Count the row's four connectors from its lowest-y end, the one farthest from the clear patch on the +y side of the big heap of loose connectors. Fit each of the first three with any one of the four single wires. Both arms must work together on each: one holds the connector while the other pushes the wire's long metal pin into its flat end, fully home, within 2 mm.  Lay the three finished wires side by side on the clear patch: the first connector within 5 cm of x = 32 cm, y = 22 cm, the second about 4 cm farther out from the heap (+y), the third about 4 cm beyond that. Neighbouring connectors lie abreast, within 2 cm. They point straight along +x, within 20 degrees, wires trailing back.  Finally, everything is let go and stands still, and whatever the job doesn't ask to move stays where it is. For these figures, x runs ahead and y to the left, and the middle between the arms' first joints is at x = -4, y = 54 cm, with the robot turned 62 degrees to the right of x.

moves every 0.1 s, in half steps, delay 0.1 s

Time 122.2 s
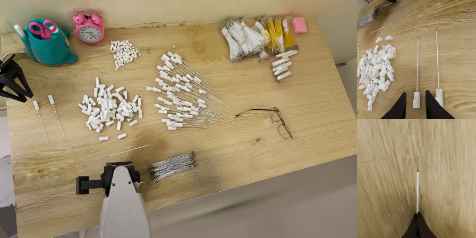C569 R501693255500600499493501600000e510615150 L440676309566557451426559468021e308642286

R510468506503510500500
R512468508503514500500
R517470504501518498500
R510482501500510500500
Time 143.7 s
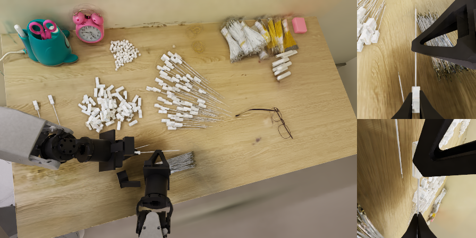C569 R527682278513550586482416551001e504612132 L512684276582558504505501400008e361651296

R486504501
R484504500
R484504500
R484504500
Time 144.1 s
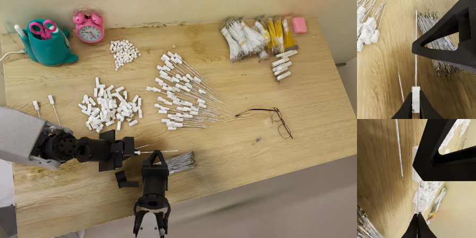C569 R527682278514549586482416551001e504612132 L512684276582558504505501400008e361651296

R479504500
R476506500
R479506500
R480506501
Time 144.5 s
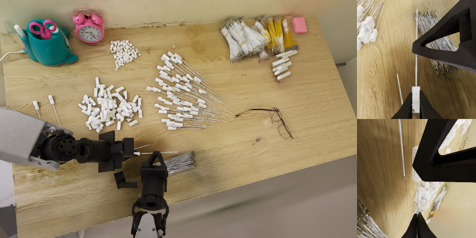C569 R526682277515550585482417552000e504612131 L511685275581558504505500400008e361651295

R482504503
R482502503
R483500504
R500500500500500500500
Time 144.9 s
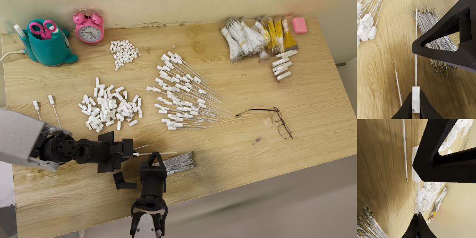C569 R526683277515550585481417552000e504612131 L511685275581558504505500400008e360651295

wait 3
R497500500500500500514
R497500500500500500514
R500500500500500500511
R513500498
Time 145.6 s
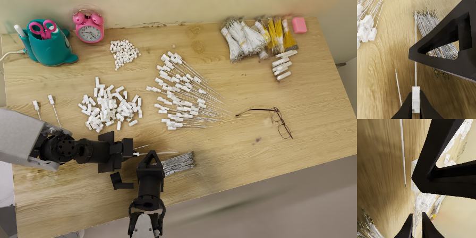C569 R523683277513551585481417552011e504612131 L511685275582558504505500400008e360651295

R514496499
R508498499
R509488484
R509478468
R525470456
R541470453
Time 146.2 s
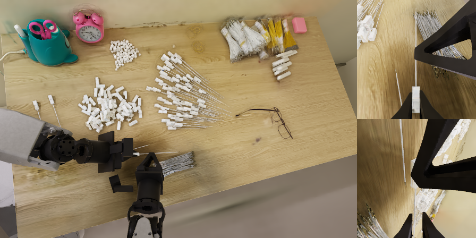C569 R524681274513550585482417552011e504610129 L511685275582558504505500400008e360651295

R529480472
R513492488
hold
R493498505
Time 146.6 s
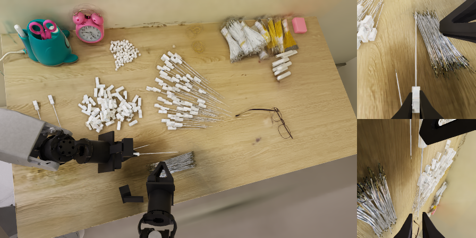C569 R530678268515551585481417553011e505605124 L511685275582558504505500400008e360651295

R496498505
R497498503
hold
hold
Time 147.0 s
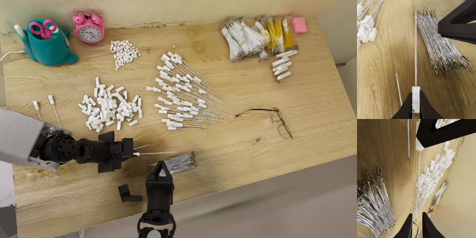C569 R529677269515550585481417553011e505605125 L511685275581558504505500400008e360651295

hold
L502498501e498500499
L500494506498500496493e494502498
L501488511497500492493e487502494
L497486519498500487493e478504492
L491484519498502485493e469504489
L483482522496504483493e461504487
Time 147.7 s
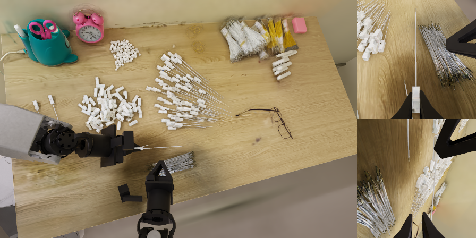C569 R529677269515550585481417552011e505605125 L513679279587550503504498400008e358652294

L478480528499506480493e454504486
L474474539501506477493e451502486
L467474538504508477493e447502485
L457474537507510477493e442500481
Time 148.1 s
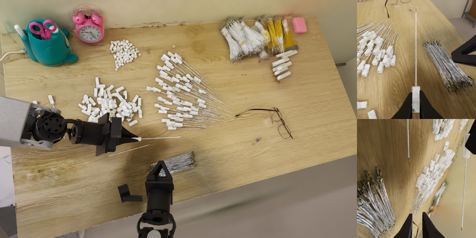C569 R529677269515550585481417552011e505605125 L510672286594534498498499400008e350652291

L450474536510512477493e438500480
L440478533514514478493e435496480
L431482530519518482493e432494481
L422488525522520484493e432492481
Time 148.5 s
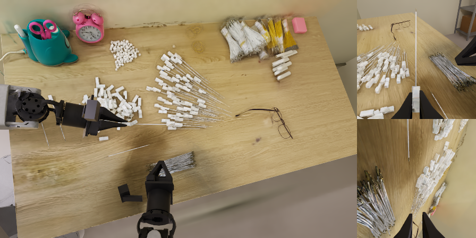C569 R529677269515550585481417552011e505605125 L500665294598518490488510401008e339652288

L417492523526522485493e431490479
L409502513528526490493e429486481
L403512511531526495493e431484482
L397520509534528498493e431482482
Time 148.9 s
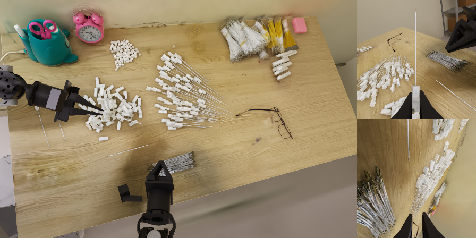C569 R529677269515550585481417552011e505605125 L484662299596513475473532409008e326650284

L394528506536530502493e434480482
L392536502536530507493e435478483
L391540503535528512493e438476486
L391544503534528513493e441476486
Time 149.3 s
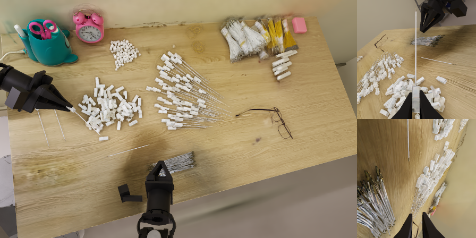C569 R529677269515550585481417552011e505605125 L466667301590522462456551426008e316647282

L391546506532528515493e445476487
L397544509531526516493e451476489
L403542511528522516493e455478490
L411538510525520517493e461480493
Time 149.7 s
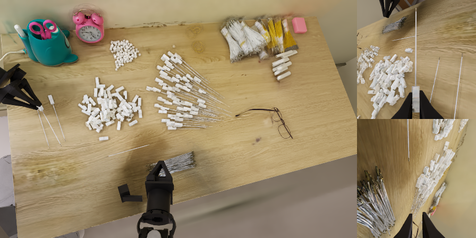C569 R529677269515550585481417552011e505605125 L443676304577543453437561452008e306642279

L423532510521518516493e467482495
L437526509515516513493e474484496
L454518507512512510493e481488497
L472510505508506507493e487492499
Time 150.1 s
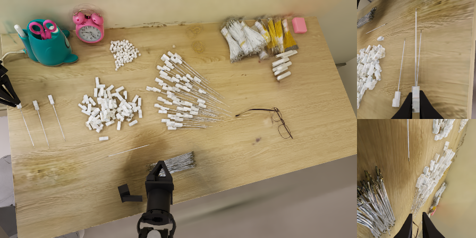C569 R529677269515550585481417552011e505605125 L431681307568555451427559465008e301640278

L487504499e491494498
L494502498
L494502498
L496500499
L496500499
hold
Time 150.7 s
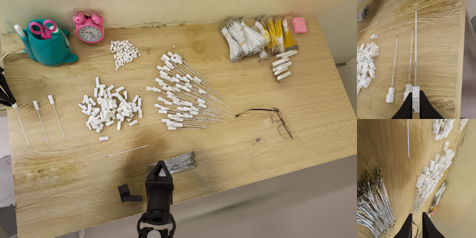C569 R529677269515550585481417552011e505605125 L429682307566557451426559468008e300639278

L500516506
L504534511
L507538514
L508532512
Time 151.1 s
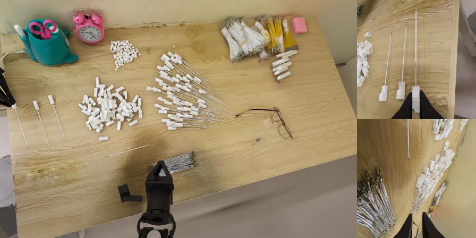C569 R529677269515550585481417552011e505605125 L428686308565558451425558469008e300639278

L509520508
L507516504e502498513
L506510500e498496511
L502504501
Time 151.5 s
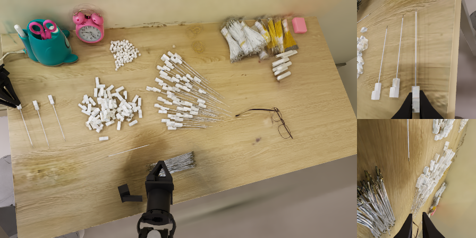C569 R529677269515550585481417552011e505605125 L429691307565557450425558469008e302640279

L501500508500498500515
L502500504500500500515
L502500504500500500513
L502500504
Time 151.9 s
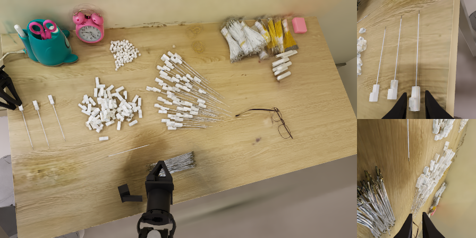C569 R529677269515550585481417552011e505605125 L429690308566557451425559469022e302640280

hold
hold
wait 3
L500486500
L500472500
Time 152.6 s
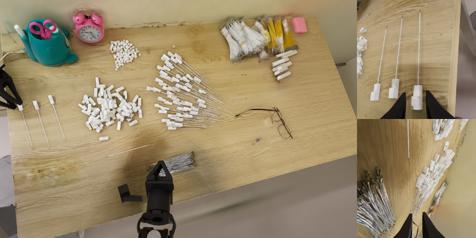C569 R529677269515550585481417552011e505605125 L429690308566557451425558468022e302640280

L500456494
L502442489
L503444481
L501454477
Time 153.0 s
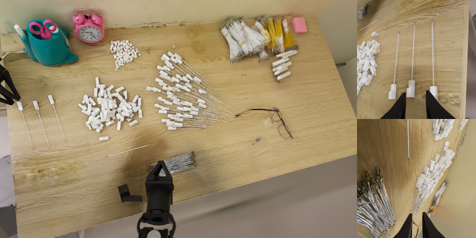C569 R529677269515550585481417552011e505605125 L430680308566557451426559468022e300638282

L500472484
L499490492
L498498496
L495500496
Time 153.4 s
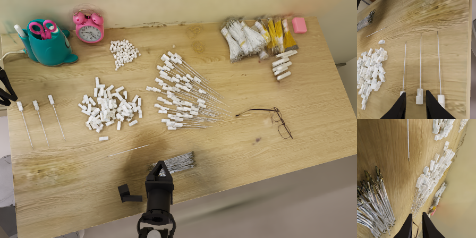C569 R529677269515550585481417552011e505605125 L431676306566557451426560469022e299637282

L495502496
L497502497
hold
hold
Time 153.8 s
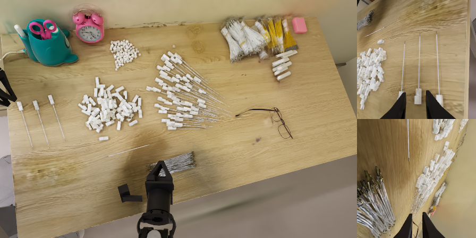C569 R529677269515550585481417552011e505605125 L431676306566557451426559469022e299637282

hold
hold
hold
hold
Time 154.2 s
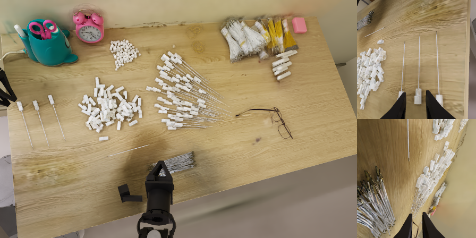C569 R529677269515550585481417552011e505605125 L431676306566557451426559469022e299637282

hold
hold
hold
hold
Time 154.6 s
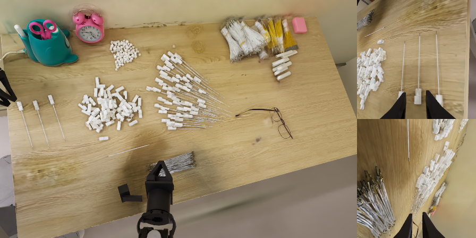C569 R529677269515550585481417552011e505605125 L431676306566557451426559469022e299637282

hold
hold
hold
hold
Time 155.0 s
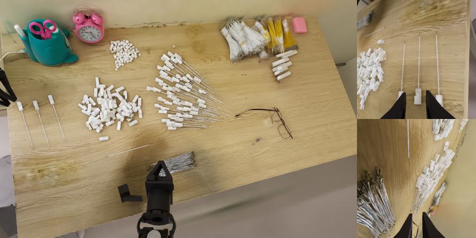C569 R529677269515550585481417552011e505605125 L431676306566557451426559469022e299637282

done
